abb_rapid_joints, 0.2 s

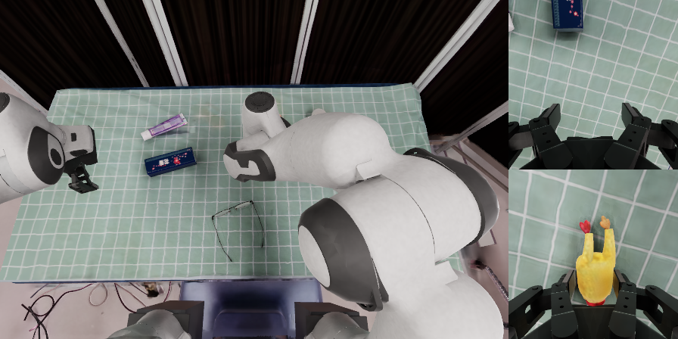R joints 17 31 5 -120 -5 150 144, 538 -23 22, 0 0 -100, -31 95 0, 45. L joints 8 -3 16 -143 2 141 50, 421 443 159, -1 1 -100, -95 -31 0, 71. Camera 158 -14 880, 37 0 -93, 1 -100 0
T_ROB_R: MoveAbsJ [17.2,30.7,5.1,-119.5,-5.2,150.2,143.5], vmax, fine, tool0;
T_ROB_R: g_MoveTo 45.0;
T_ROB_L: MoveAbsJ [8.4,-2.7,16.2,-143.1,1.6,140.6,50.2], vmax, fine, tool0;
T_ROB_L: g_MoveTo 71.5;

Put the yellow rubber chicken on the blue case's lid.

T_ROB_R: g_MoveTo 4.4;
T_ROB_L: MoveAbsJ [8.4,-2.9,16.2,-143.3,1.6,140.5,50.2], vmax, fine, tool0;
